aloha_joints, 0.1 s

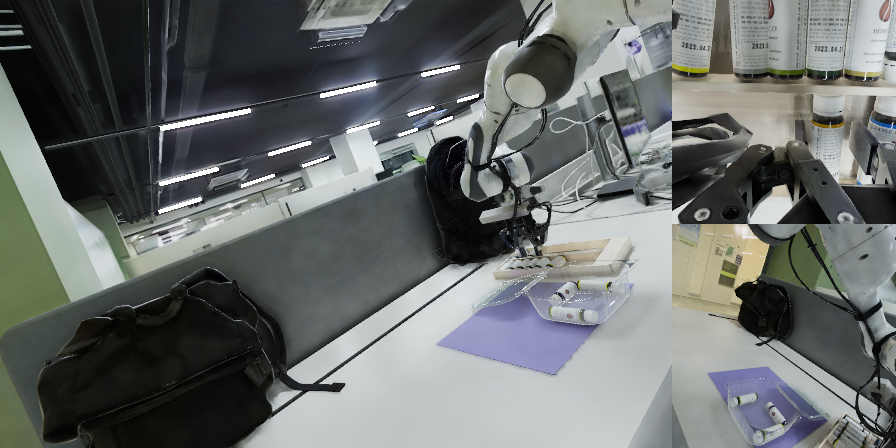R joints -10 66 -27 -71 33 129 40, 648 -359 20, 0 1 -100, 100 9 0, 34. Camera 60 579 377, 86 -51 -5, -49 -79 -38
[-0.181, 1.151, -0.464, -1.234, 0.576, 2.254, 0.695, 0.41]

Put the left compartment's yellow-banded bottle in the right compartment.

[-0.170, 1.090, -0.476, -1.268, 0.557, 2.223, 0.700, 0.40]
